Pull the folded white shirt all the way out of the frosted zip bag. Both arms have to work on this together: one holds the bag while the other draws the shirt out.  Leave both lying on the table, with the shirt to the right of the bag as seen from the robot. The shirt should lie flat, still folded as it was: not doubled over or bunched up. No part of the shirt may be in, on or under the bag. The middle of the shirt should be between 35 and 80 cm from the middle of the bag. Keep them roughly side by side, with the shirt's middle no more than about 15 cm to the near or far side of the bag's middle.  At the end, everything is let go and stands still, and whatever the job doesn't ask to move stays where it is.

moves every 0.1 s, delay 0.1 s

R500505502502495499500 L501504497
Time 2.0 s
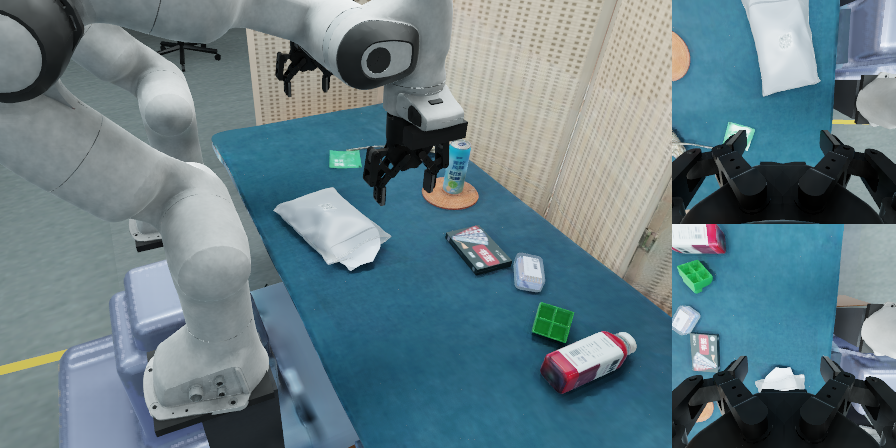C539 R532621421502600498408501460085e421536375 L485623533498600500407498464085e375536492

R499511505505491499500 L502509494
R498519508508487498500 L503515490500500500489
R498522509509484498500 L504518489500500500489
R499523510510483497495 L504519488500500499485
R499522510510482498495 L504519488500500499494
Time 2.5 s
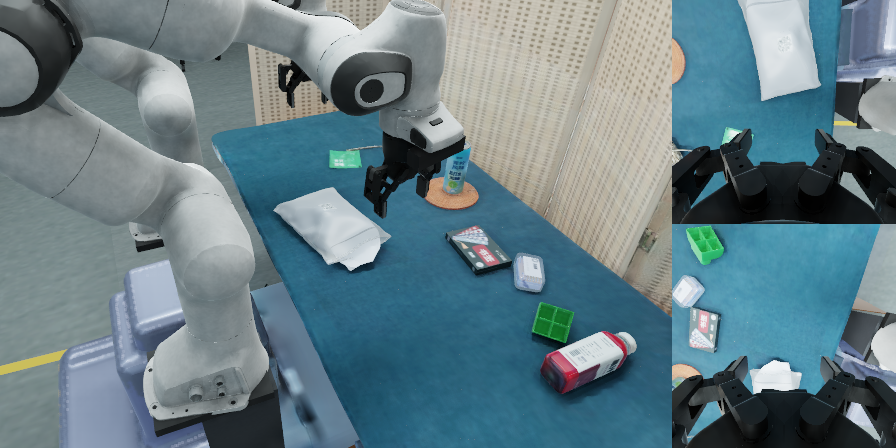C539 R531629425504599511421510439083e423537371 L486629529498600500406498465073e377536493

R499522510510482498495 L504519488500499500488
R499522511509483498500 L505518488499499500493
R500523511509483497500 L505518488499500500487
R499523511510483498500 L504518488500500499492
R499522510510483498500 L504519488500500500487
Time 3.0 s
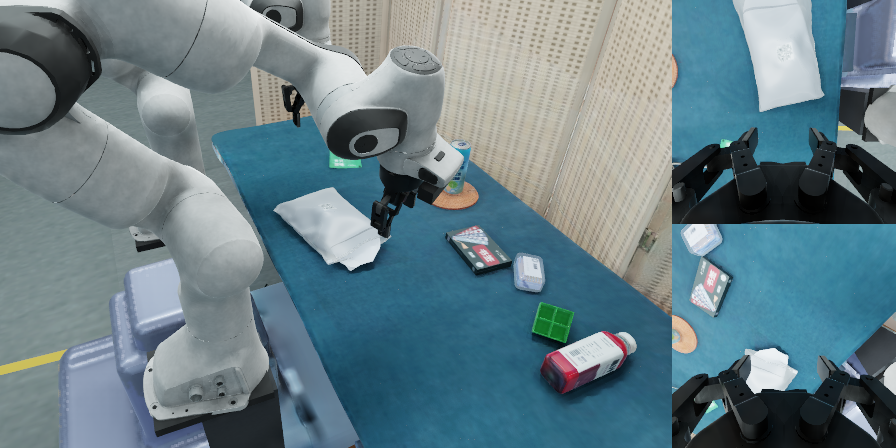C539 R530641430502596528446524420078e430536365 L487638523499600500407499464054e380534494

R500522510510483498500 L505519488500500500493
R500522511509483498494 L504519488500500500488
R499523511510482498494 L504518488500500499493
R500522510510483497494 L503518487500500499489
R500522510510483498500 L504519488500499500494
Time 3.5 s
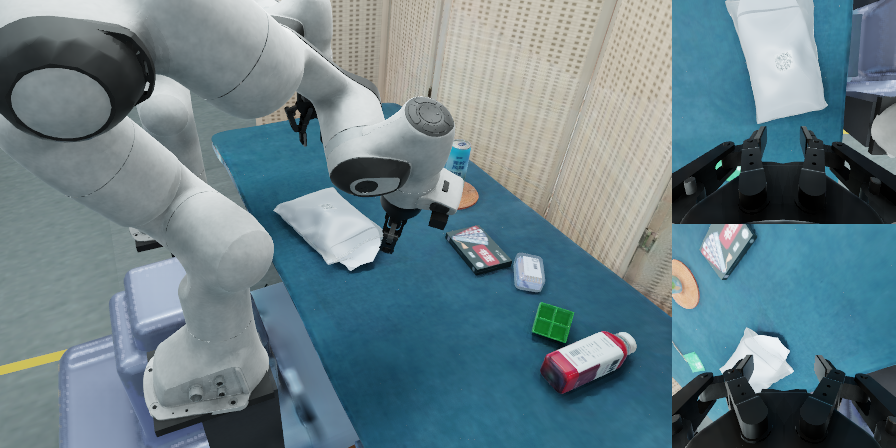C539 R529652435494590543475541412072e445534361 L489648517499600500406499465038e385533496

R499522510509483498500 L505519488500499500489
R501522510509483498500 L505519488499500500493
R501522510509483497500 L504518488499500499488
R501522509510483498500 L503519488500500500493
R501522510510483498494 L504518488500500500489
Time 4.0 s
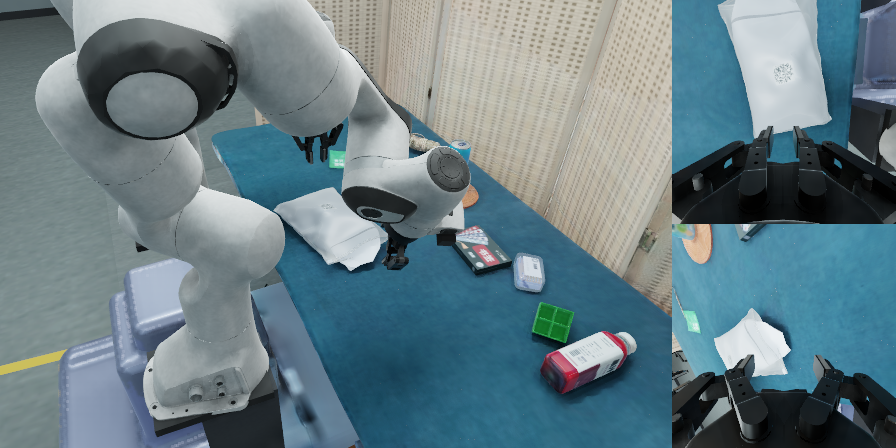C539 R528663440482583553506555417070e463533364 L491657512500600500406500465020e392530497

R501522510509483498494e537497537 L504518488500500500493
R502513506505490499500e521497530 L503511493
R502512505504491499500 L502510493500499500493
R500511505506489498500 L503510493500499500493
R501514504506490499500 L503513491500500500495
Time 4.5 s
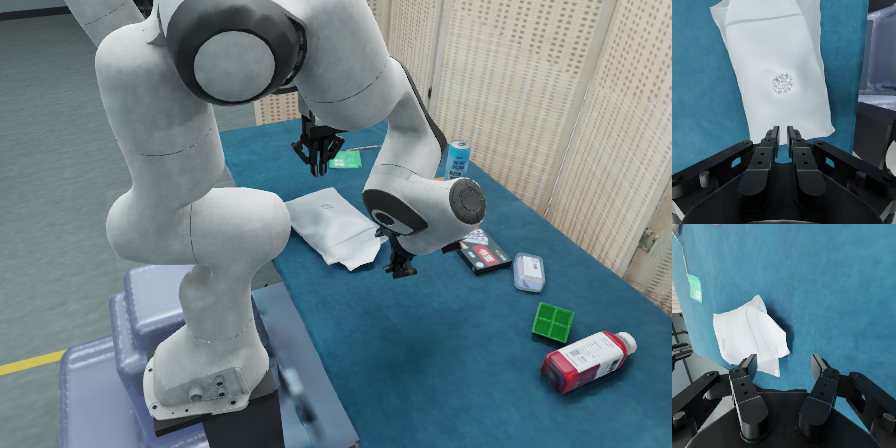C539 R527672443470576557527565429064e477533375 L492664507499600500407500464006e399529498

R502508504503495499500 L502508494
R501506504503496500500 L501504497499500499494
R501507500504495499500 L501504497499500500494
R501508502503494499500 L501507496
R502507503503494499500 L502507495
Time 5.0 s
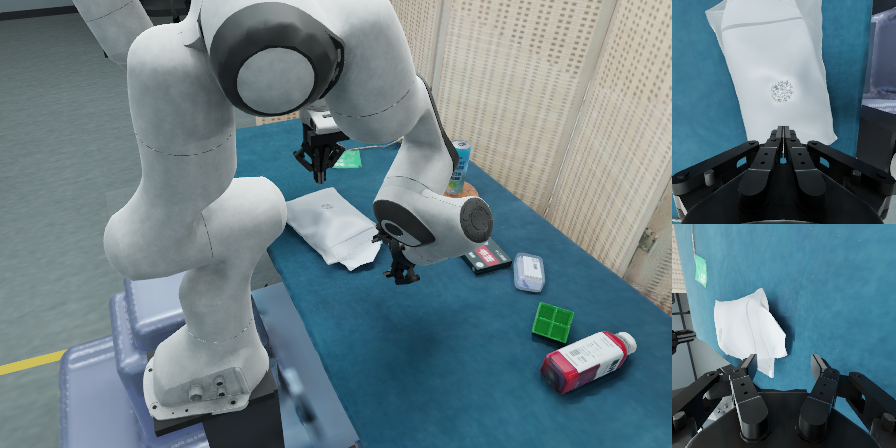C539 R527675445466573559534568435064e485536374 L492667505499600499406499465002e403529499

R501506502502494499500 L503506495
R501507503503495499500 L501506495
R501505501502497499500 L501505497
R501503500 L501503499
hold
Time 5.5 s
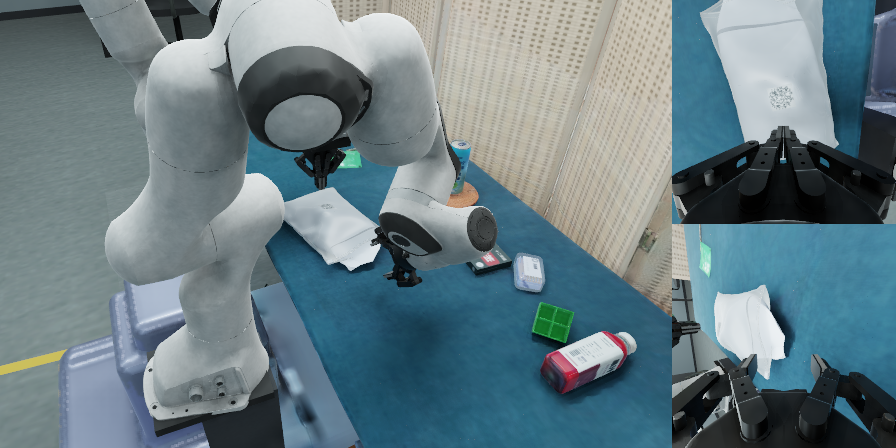C539 R527678446462572559539570440064e490540369 L493669504499600499406499465002e407529500

hold
hold
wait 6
R495510509500500500466 L501505501
R491521517500500500466 L503510502
R487526523500500500470 L502513502
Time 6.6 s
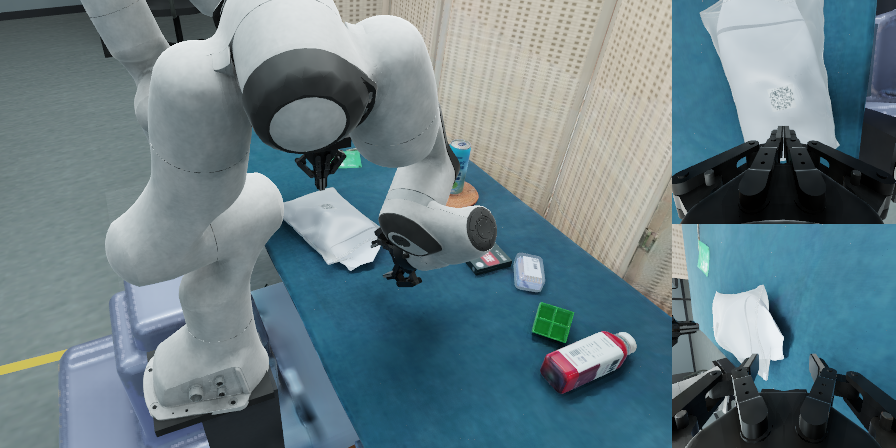C539 R525681449462572558540569440051e493542369 L494671504499600499407499464002e409529500

R489523519500501500479 L501512501
R495511508500501500488 L500506500
R494508508 L500505501
R493508510 L500505501
R494508510 L500505501
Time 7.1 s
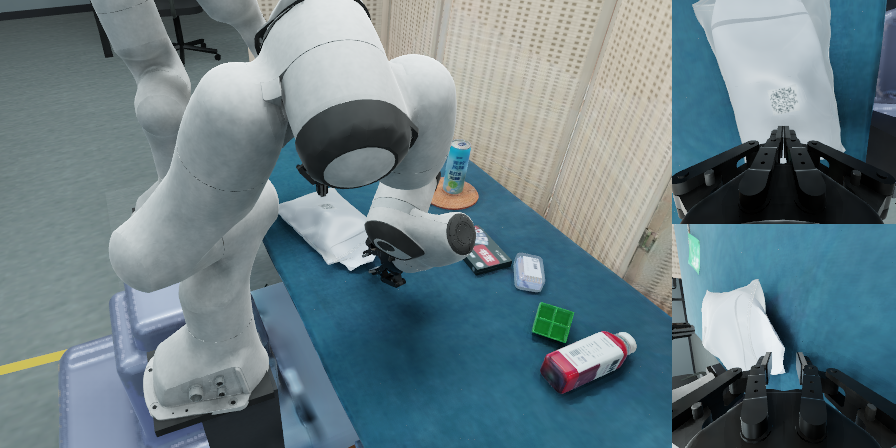C539 R521689456462572558539569440030e503549368 L494675504499600499407499464002e415529501

R496506508 L500505500
R497502506 L500505501
R497502507 L500505501
R497502506 L500505501
R499501501499500500470 L500504500
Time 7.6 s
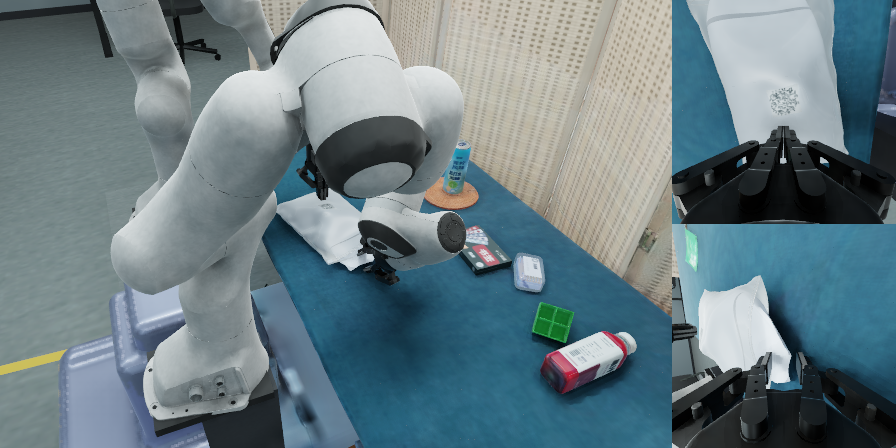C539 R519690459462572558539569439030e506551368 L494677504499600499407499464002e418529502

R500500500499500499470 L500503500
R500500500497500498474e497497503 L500503501
R499500501496500497482 L500503501
R498500500495500497488 L499503501
R499499500494500496490 L499504500
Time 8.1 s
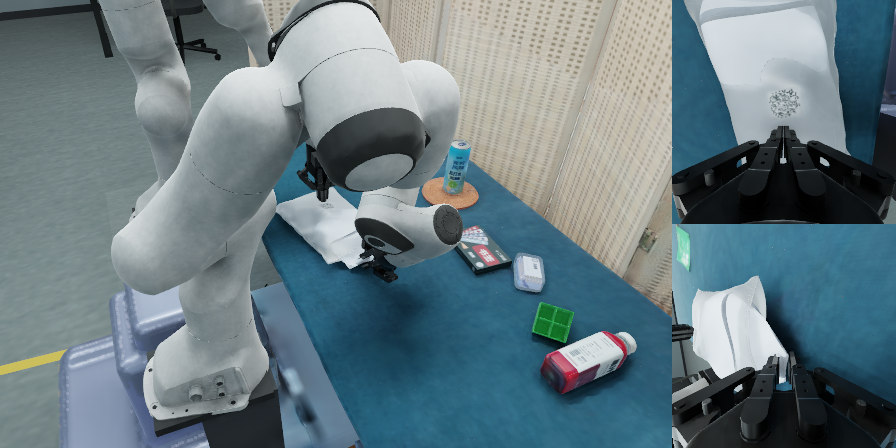C539 R519691459465576554542564436010e504548372 L494679504499600499407499464002e420529502

R501499498490500493490 L499505500
R501500496485501491490 L499505500
R499500498490501494490 L499505500
R499500500497500498490 L499505500
R500502498 L499507500
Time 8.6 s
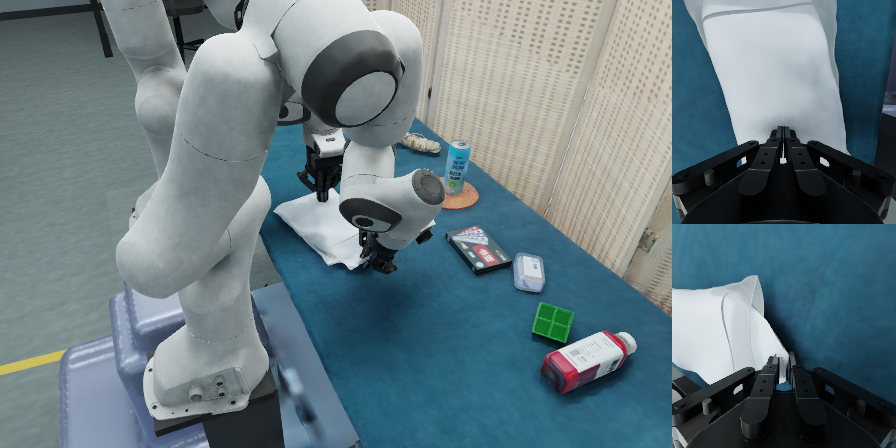C539 R520691458473587541547549427010e498542383 L494679504500600499407499464002e421530502

R502501497 L499508500
R500499501 L499508500
R500500500 L500500500
R500500500
L500496500
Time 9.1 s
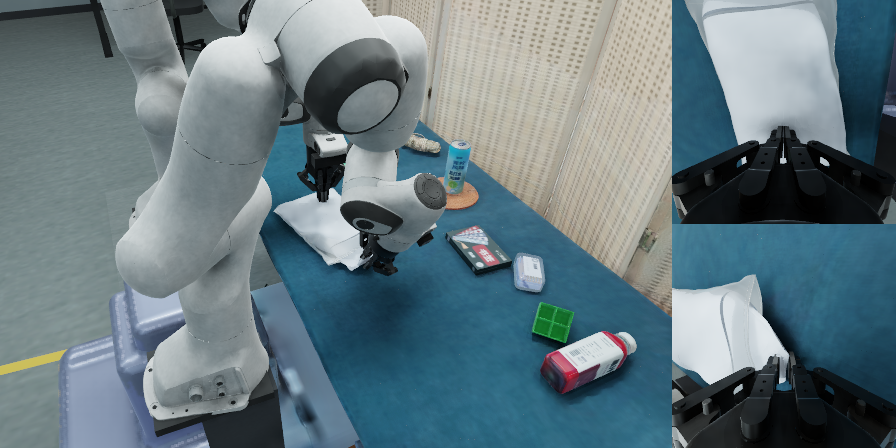C539 R520691457473587542547550427010e499542382 L494679504500600499407499464002e420529502

L500497500
L500497500
hold
hold
hold
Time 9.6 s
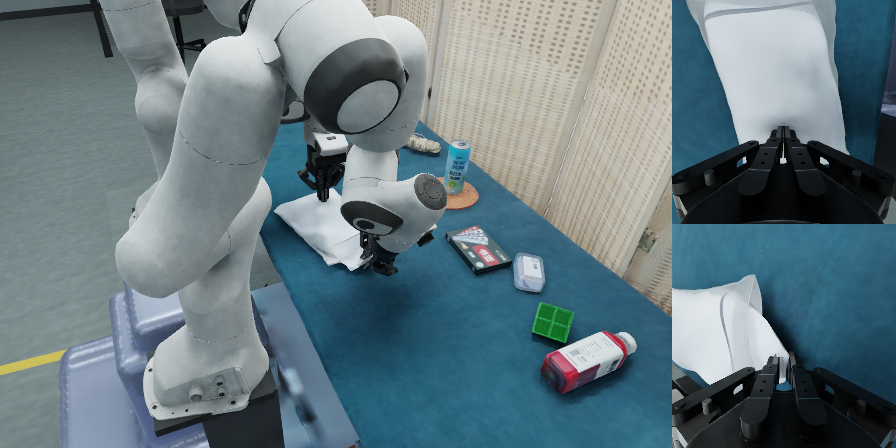C539 R520691457473587542547550427010e499543382 L494678504499600499407499464002e420529502

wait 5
L500502500
L500503500
L500504500
L501505500
L501504500
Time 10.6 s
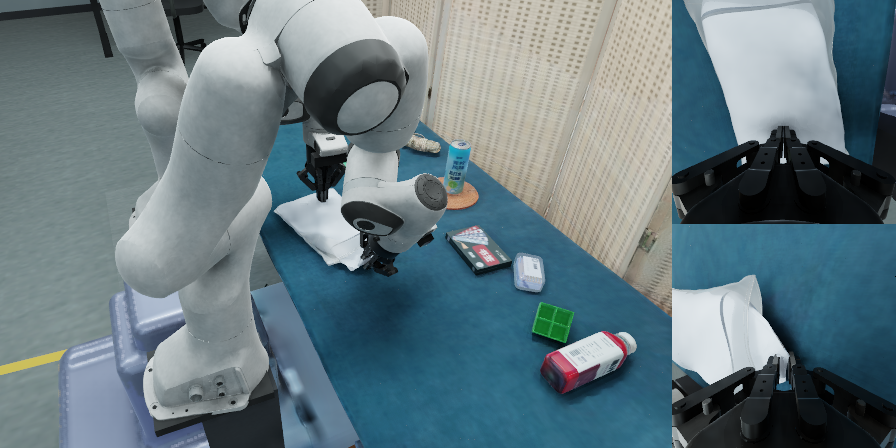C539 R520691457473587542547550427010e499543382 L494679504499600499407499465002e420529502

L501502500
hold
hold
hold
hold
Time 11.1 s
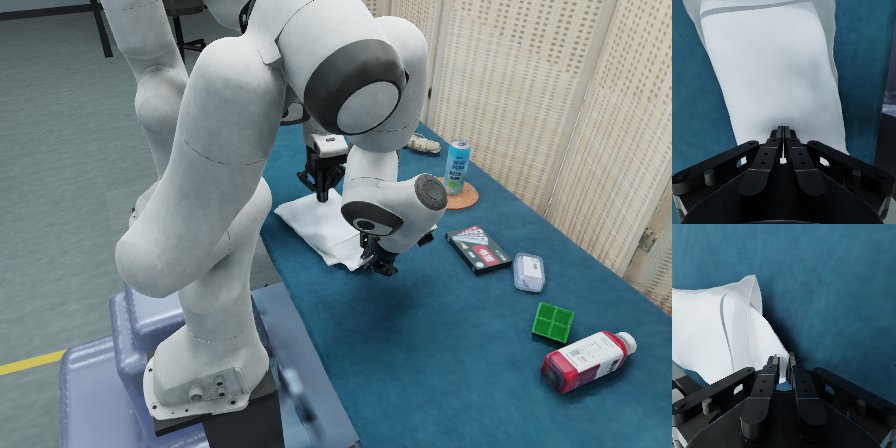C539 R520691457473587542547550427010e498542383 L494679504499600499406499465002e421530502

hold
R504500498496500497490
R507500495492500495490
R511500490492500496490
R513500487496500499490
R517502478
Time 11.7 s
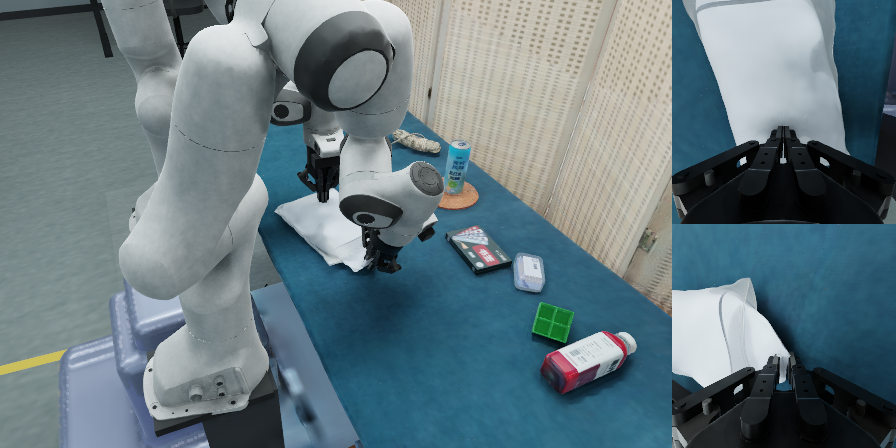C539 R523690455477591535549542424010e495540387 L494679504500600499407499465002e421530502

R519502474
R520500470 L498502501
R521500468 L498501501
R515500477e499500489 L498501501
R515500478e500501487 L498501501
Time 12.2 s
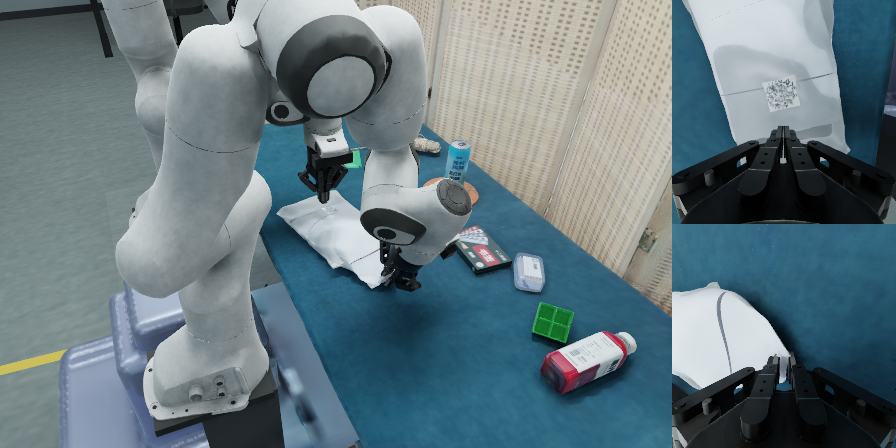C539 R533691441477590536549543424010e495540381 L495679504500600499407500465002e421530502

R516500475 L498501501
R520500469 L498501501
R521500467 L498501501
R520501468 L498501501
R520501467 L498501501
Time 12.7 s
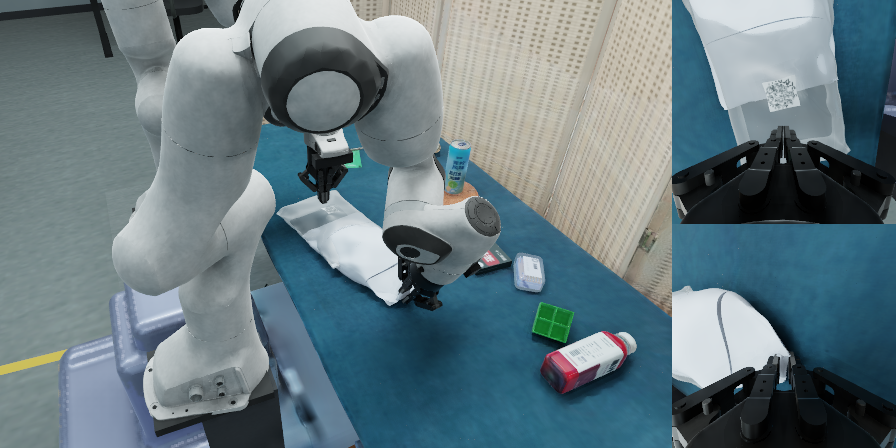C539 R541691428477590536549543424010e495541376 L495679504500600499407500465002e421530502

R514501477 L498501501
R514501478e502505485 L498501501
R516501475e502505483 L498501501
R522500466 L498501501
R515501475 L498501501
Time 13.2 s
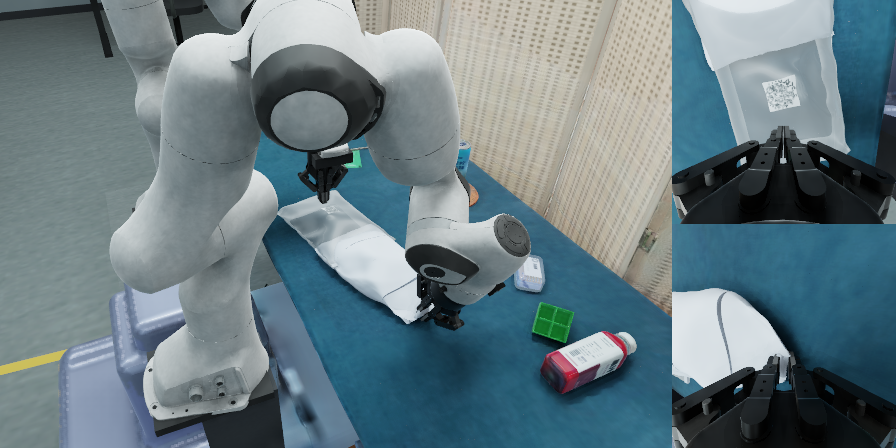C539 R551691413477590536549543424010e496543370 L495679504500600499407500465002e421530502

R514501479 L498501501
R515501477 L498501501
R521501466 L498501501
R514502476 L498501501
R513502479e503507485 L498501501
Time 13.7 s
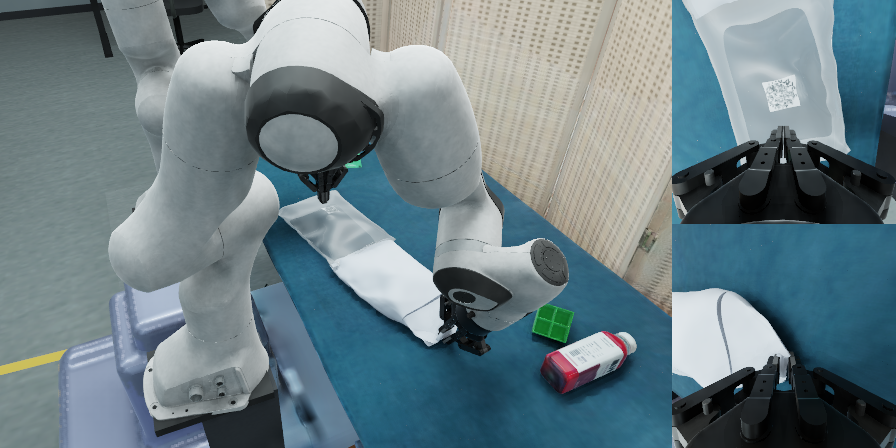C539 R558691402477590536549543424010e497545364 L495679504500600499407500464002e421530502

R516501476e503508484 L498501501
R521501467 L498501501
R514502474 L498501501
R510502484 L498501501
R509501486 L498501501
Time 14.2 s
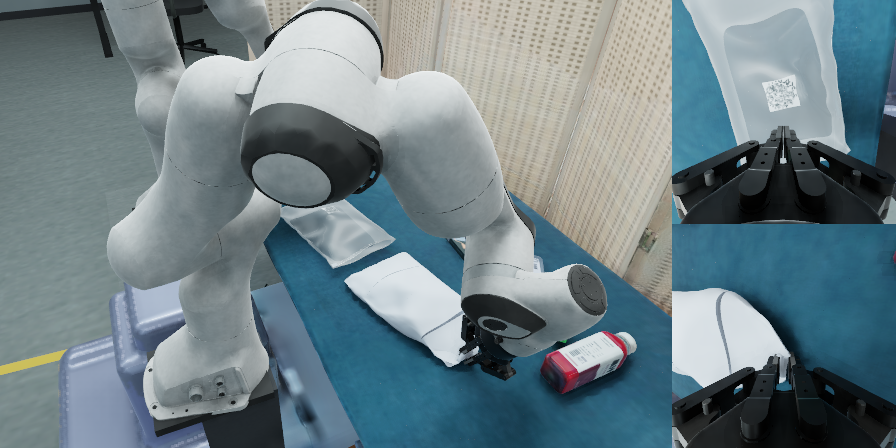C539 R565691391477590536549543424010e498549358 L495679504500600499407500464002e421530502

R511501483 L498501501
R508502484 L498501501
R506502489 L498501501
R505502491 L498501501
R504502491 L498501501
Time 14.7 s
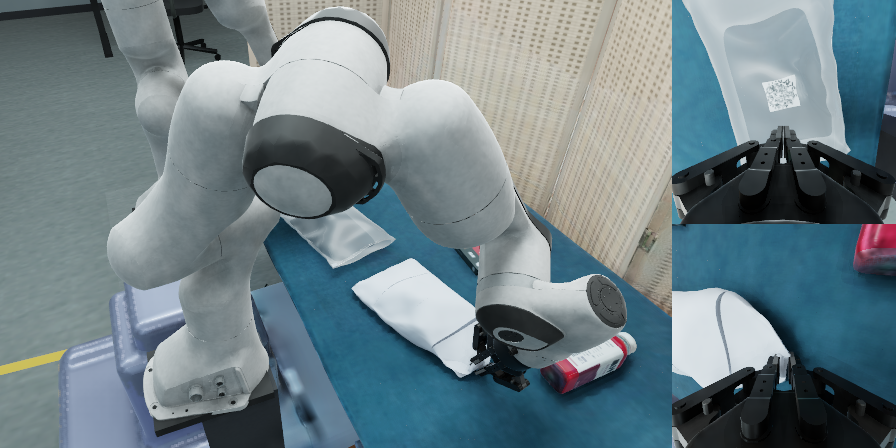C539 R569691386477590536549543424010e499550356 L495679504500600499407500464002e421530502

R504502491e500504493 L498501501
R504501491e500504493 L498501501
R504501491 L498501501
R503501494 L498501501
R501501497 L498501501
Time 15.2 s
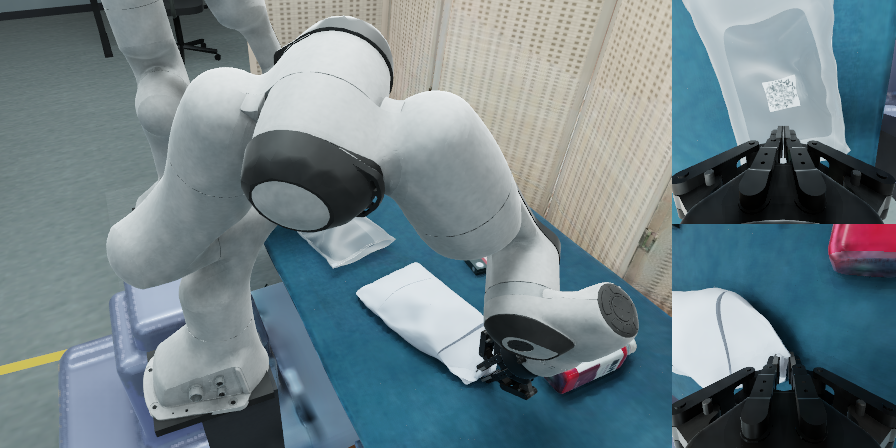C539 R571691383477590536549543424010e499552354 L495679504500600499407500464002e421530502

L498501501
L498501501
L498501501
L498501501
L498501501
L498501501
L498501501
L498501501
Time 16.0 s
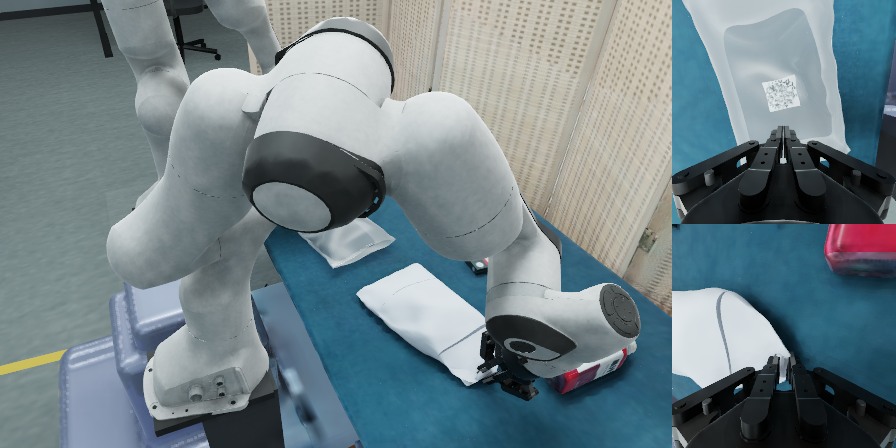C539 R571691383477591535549542424010e500552354 L495679504500600499407500464002e421530502

L498501501
L498501501
L498501501
L498501501
R500500500500500500516 L498497501
R500500500500500500516 L498493501
R500498500500500500516 L498486501
R501497500501500500508 L500480500
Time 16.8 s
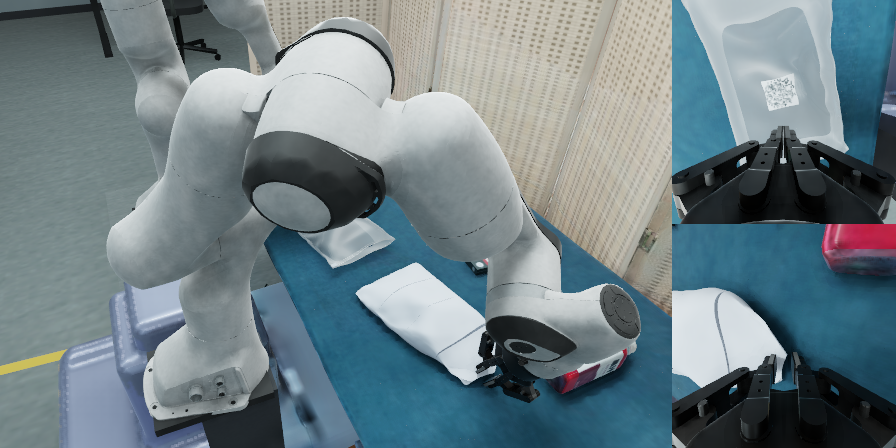C539 R571691382477591535549542424026e499552354 L494678505499600500407499464002e418529502

R502492499 L500476499500500499539
R503488497 L500474498500500500539
R505480494 L500471499500500500540
R506475492 L500469499499500500540
R507469490501500499534 L500470499499500499540
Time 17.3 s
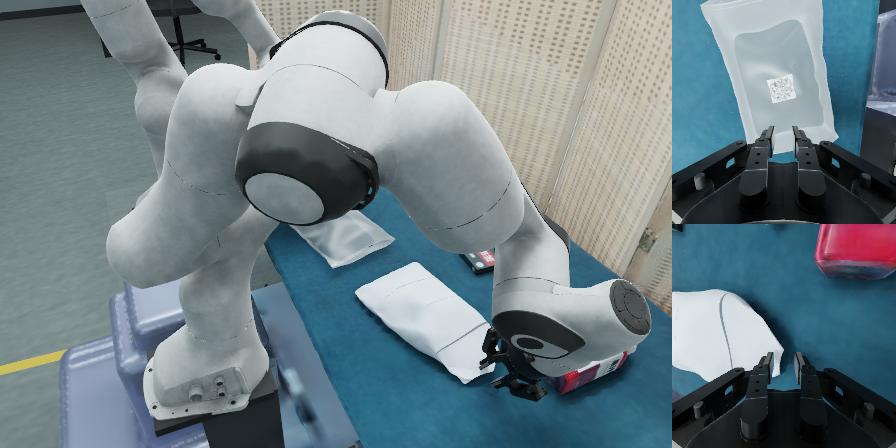C539 R572685380477591535549542424026e497549356 L494665505499600500407500464029e405529499

R507466489501500500534 L499473498499500500540
R507465489501500500540 L500476497499501500540
R509465489501499500540e488493499 L500478497499501500539
R505479494501500500539e492497496 L500487498499500500531
R500493498501500500531 L499494498500500500522
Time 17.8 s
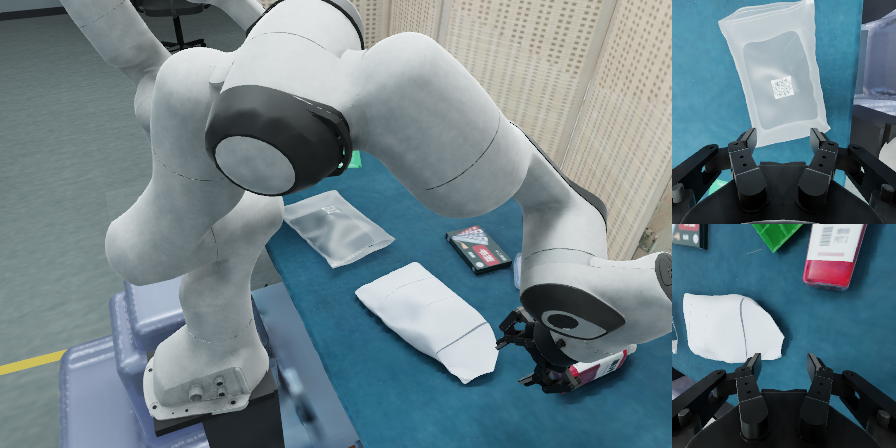C539 R576669374477591535549542424063e492545358 L494655505499600500407499464071e395530498

R499502502500500500522 L500498498500500499514
R501501502500500500515 L501498498500500499506
R501498500500500500506 L500498499
L500498498
L500498498
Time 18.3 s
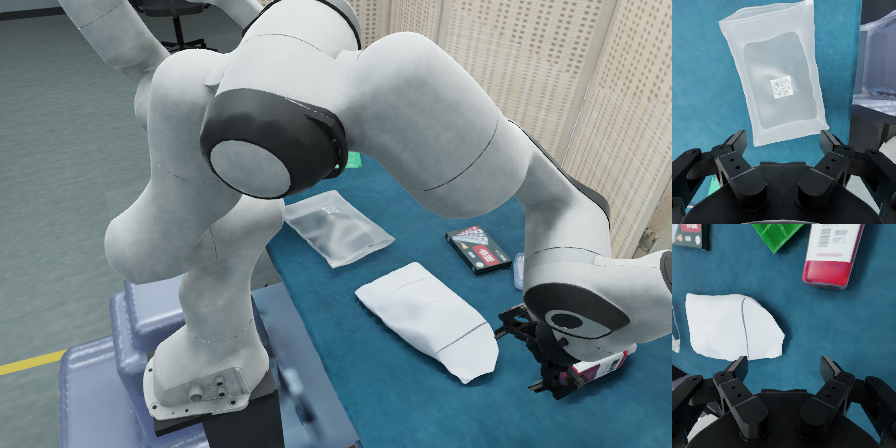C539 R576670374477591535549542424085e491545357 L494655505500600500407500464085e394530497

hold
hold
hold
hold
hold
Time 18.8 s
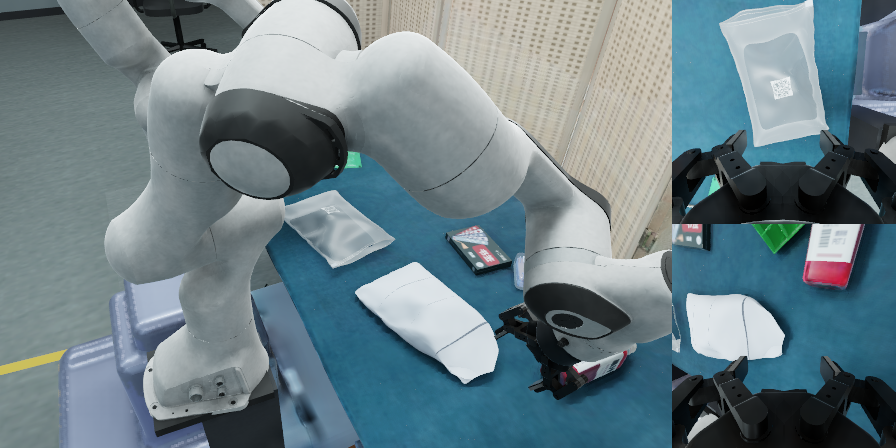C539 R576670374477591536549542424085e491545357 L494655504500600500407500464085e394530497

hold
hold
hold
hold
hold
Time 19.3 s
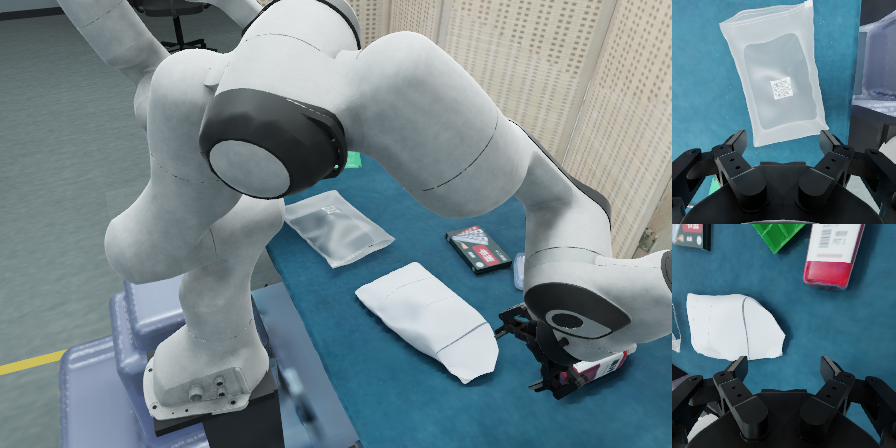C539 R576670374477591536549543424085e491545357 L494655504500600500407500464085e393530497

hold
hold
hold
hold
hold
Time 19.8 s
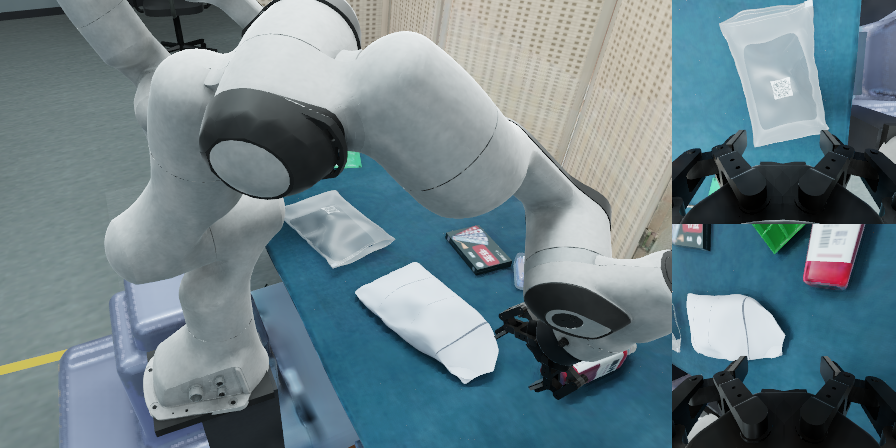C539 R576670374477591536549543424085e491545357 L494655504500600500407500464085e393530497

done
